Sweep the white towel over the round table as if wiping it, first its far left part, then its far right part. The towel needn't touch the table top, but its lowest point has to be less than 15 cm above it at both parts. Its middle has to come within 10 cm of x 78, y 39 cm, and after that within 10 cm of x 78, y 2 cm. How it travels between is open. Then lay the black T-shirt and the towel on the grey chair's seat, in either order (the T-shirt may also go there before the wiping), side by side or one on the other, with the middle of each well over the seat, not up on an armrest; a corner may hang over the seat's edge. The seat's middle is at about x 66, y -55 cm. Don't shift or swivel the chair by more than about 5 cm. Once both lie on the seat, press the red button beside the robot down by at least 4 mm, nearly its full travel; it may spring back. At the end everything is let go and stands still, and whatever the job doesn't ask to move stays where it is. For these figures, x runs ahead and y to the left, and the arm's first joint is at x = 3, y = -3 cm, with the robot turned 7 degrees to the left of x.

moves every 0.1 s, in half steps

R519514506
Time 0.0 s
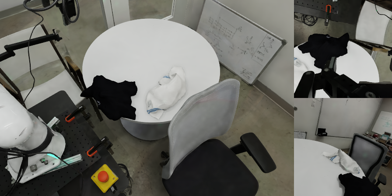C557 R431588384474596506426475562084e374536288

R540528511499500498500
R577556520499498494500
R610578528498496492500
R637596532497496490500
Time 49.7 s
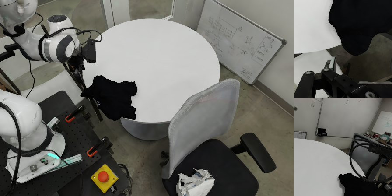C557 R417693410500600500514500401084e406534348

R496496497
R495496496
R495494496
R498496496
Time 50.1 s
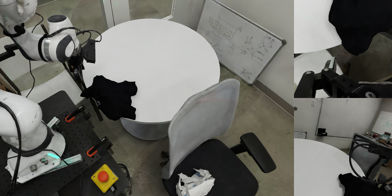C557 R416693410500600500514500401084e406535349

R500494496
R502494495
R502496495
R502496495
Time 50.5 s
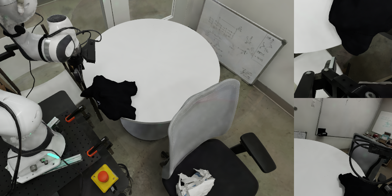C557 R416693410500600500514500401084e406535349

R500496496
R499496494
R500496496
R500498496
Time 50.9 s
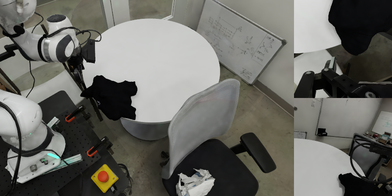C557 R417693410500600500514500401084e406534348

hold
hold
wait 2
R500524500
R500548500
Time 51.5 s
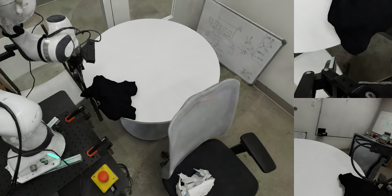C557 R416693409500600500514500401084e405534348

R499588503
R498624505
R498642508501498502500
R499646512
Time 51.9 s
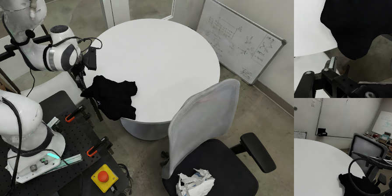C557 R416705407500600500514500401084e408541359

R502630517
R504614520
R505598522
R504588520
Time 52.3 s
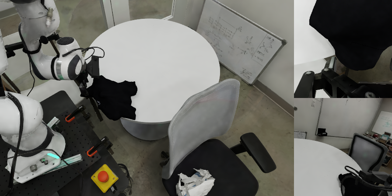C557 R416719407499600499515499401084e411552373

R503580519
R502574517
R504558516
R503544514
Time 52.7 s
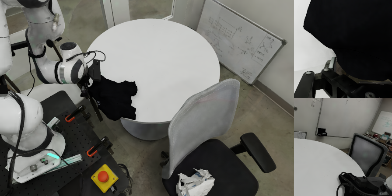C557 R416726408499600499515499401084e411558378

R504532512
R505524509
R505520509
R505520509
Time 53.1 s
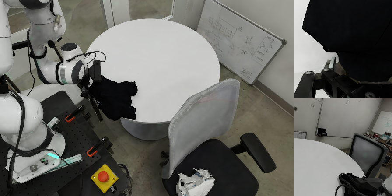C557 R416727408499600499515499401084e411559379

R504518507
R503516505
R502510504
R499504503
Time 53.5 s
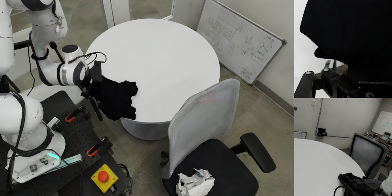C557 R417729409500600500515500401084e411562381

hold
hold
hold
hold
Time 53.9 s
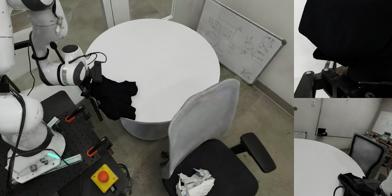C557 R417729410500600500515500401084e411562381

hold
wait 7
R499498498500500500460
R499498498500500500460
R499498498500500500460
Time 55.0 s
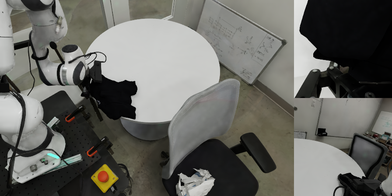C557 R416729410500600500515500401069e411562381

R500498496498500501460
R501500493498500501460
R501500493498500501460
R501500493498500501460
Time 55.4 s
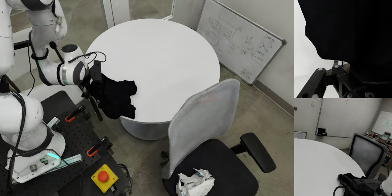C557 R416729410500600501515501401062e411562381

R502500495498500501460
R502500495
R502500495
R502500495
R501500497
R503480496
R505460497
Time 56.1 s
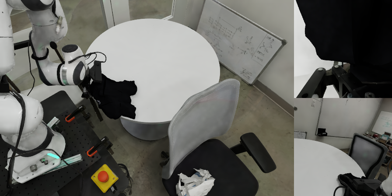C557 R417729409500600500515500401062e412561381

R505442497
R506428503
R503436505
R499450507
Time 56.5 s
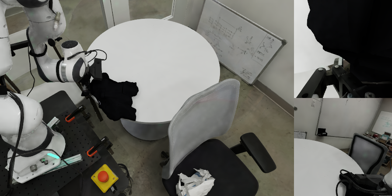C557 R418724408499600498515499401062e412556377

R497468506
R495480507
R495486507
R496486509
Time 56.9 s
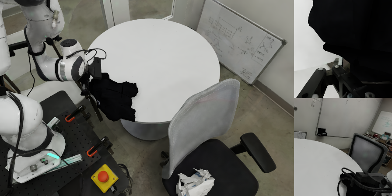C557 R418721408499600499515499401062e412554375

R498486510
R499488507
R500492504
hold
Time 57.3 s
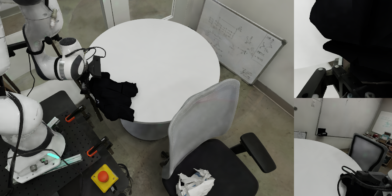C557 R417719409500600500515500401062e412553374

hold
hold
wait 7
R510476502
R517450502
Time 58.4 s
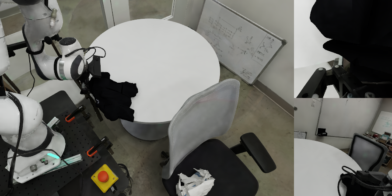C557 R418719409500600499516500401062e412551372

R531400504
R543356504
R553318501
R559296496
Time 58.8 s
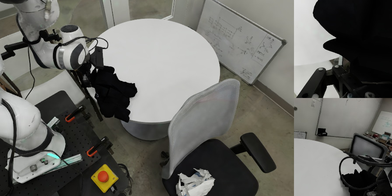C557 R424702411499600499516499401062e413541358

R559288491
R553290490
R543306491
R537322494
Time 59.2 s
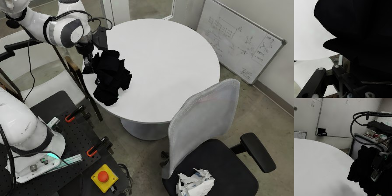C557 R432677411499600498516498401062e405530335

R529358498
R522386504
R514428509
R508460511
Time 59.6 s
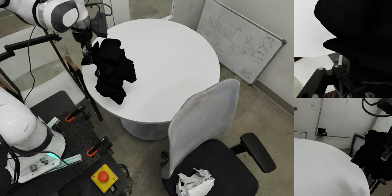C557 R436659409501600499516498401062e395527320

R503482514
R501492515
R499494516
R500492518
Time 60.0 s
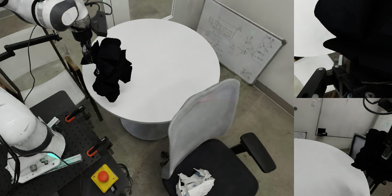C557 R436657409501600499516499401062e395527319

R502494517
R502494512
R500498509
R498502505
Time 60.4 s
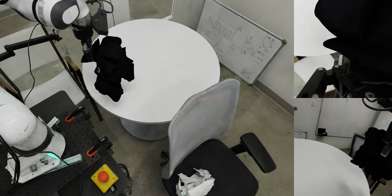C557 R437656410500600500515500401062e395527319

R497504504
R496504502
R496502502
hold
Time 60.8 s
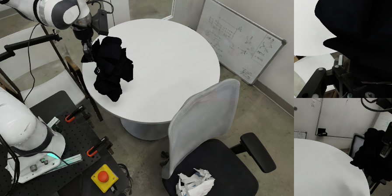C557 R436657411499600500515500401062e396527320

hold
hold
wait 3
R511488494502512499490
R522476491503524501490
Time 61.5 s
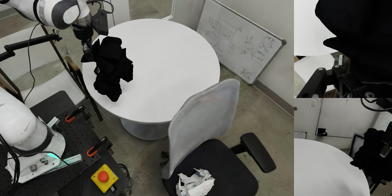C557 R437656411499600500514500401062e396527320

R543452482505544502490
R557432474507560501490
R571416467509572500490
R576408464509578500490
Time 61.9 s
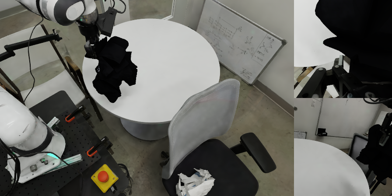C557 R445648409498600504486503401062e394527316

R575406462510582502490
R574408461510584502490
R572410462510584502490
R573412463508584502490
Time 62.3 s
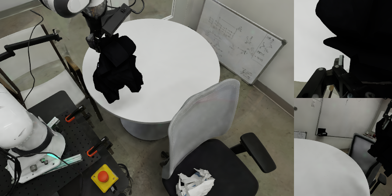C557 R457635404499600510448508415061e389528310

R573412463508584502490
R574412465509584504490
R576412464509584504490
R576414464509584504490
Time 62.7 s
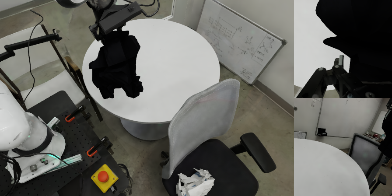C557 R468622400502599515418510444061e385529307

R577414466509584504490
R577414466509584504490
R575414467507584505490
R577414466507584505490
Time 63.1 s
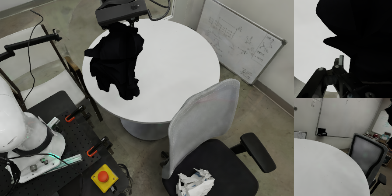C557 R479610395507598519402510482061e383529307

R578414468507584505490
R578416468506586503490
R580420467506586503490
R580424467505584504490
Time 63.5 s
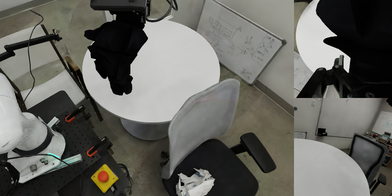C557 R490596391512597521403507524061e383529309

R581432461505584504490
R586440457503584505490
R586448450503584505490
R587454442503586505490
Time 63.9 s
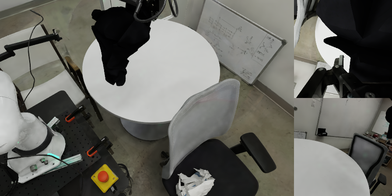C557 R500586385517596521421501561061e384528312

R596456429501578502490
R604456415500570500490
R617458392499552494490
R629460372500540491490
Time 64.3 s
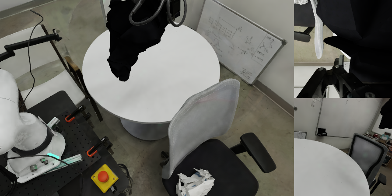C557 R514579373524595518443498582061e388528314

R635468354501530488490
R639476347501526486490
R639486344500522482490
R638492345500520482490
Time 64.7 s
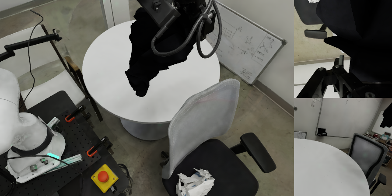C557 R531575350531593518455498589061e394527313

R635498345498518483490
R635500345500518482490
R637510348501518481490
R639518352504518482490
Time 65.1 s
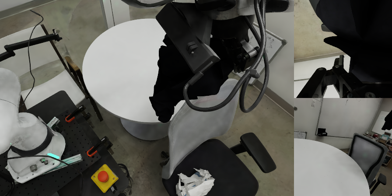C557 R548576326540590516464499593061e403528313

R641542360504518482490
R644558367503520480490
R642590384503516480490
R639612399502510483490
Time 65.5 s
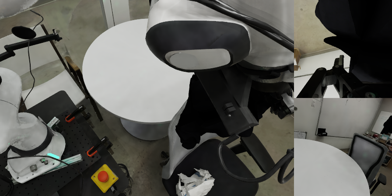C557 R566585307548586515473498596061e416530313

R628638425501502486490
R620654441500496487490
R607668466498494488490
R596676481498492488490
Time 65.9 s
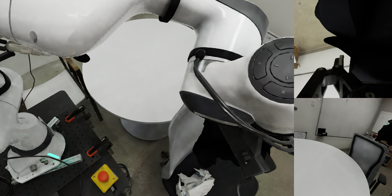C557 R580608300552584518471497596061e432536314

R587678497499492489490
R578680506499494489490
R574680508499494489490
R573680509498494488490
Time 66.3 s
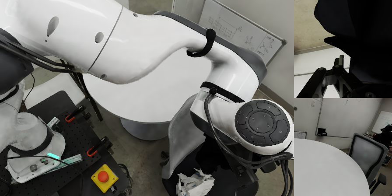C557 R588632302553582521467497594061e446544315

R572680507498494488490
R574682506501494488490
R574682504501494488490
R577682504501496488490
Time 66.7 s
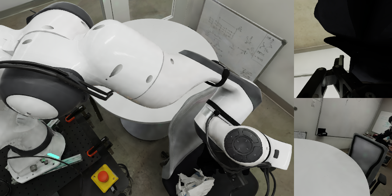C557 R596663306554580525462498592061e461560312

R578682502500496487490
R579682503500496487490
R572666498501498486490
R565650490501498486490
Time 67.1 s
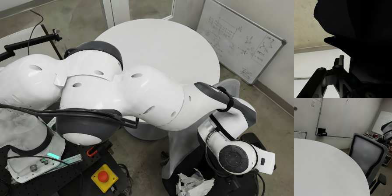C557 R603690310555579528457498590061e472579309

R555630480501502486490
R549616474501504486490
R542608469501506486490
R536608465501506486490
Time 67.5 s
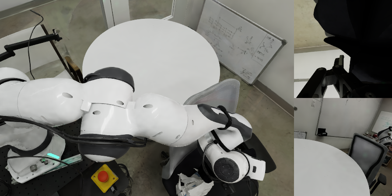C557 R606706309557577530456498590061e477595307

R530608459502506487490
R526610455502508487490
R524610451502508487490
R523610454501508486490
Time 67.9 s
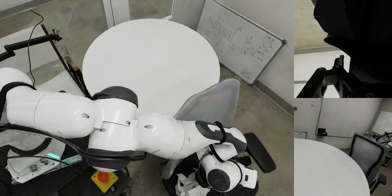C557 R607724305559575530456498590061e477614305

R520594457502506487490
R519580463502504487490
R516550471502504490524
R514528475500502491524
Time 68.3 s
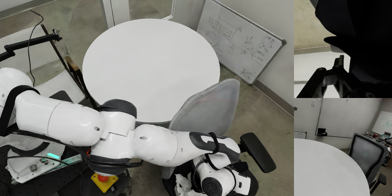C557 R609735302562572531458498591064e475629305

R512512480499502494524
R508506485498500496518
R507504487498500496510
R503506489
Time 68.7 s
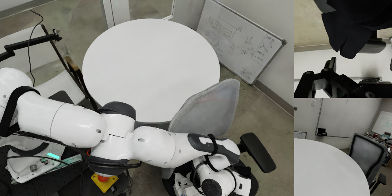C557 R610735301564571530458500591085e474633305

R500510491
R495510491
R495508491
R497502495
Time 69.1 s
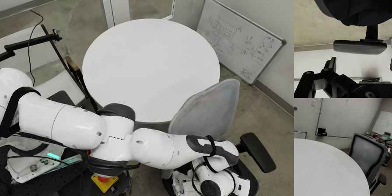C557 R610736300564570530458500591085e474635305

hold
R501496502
R499498503
hold
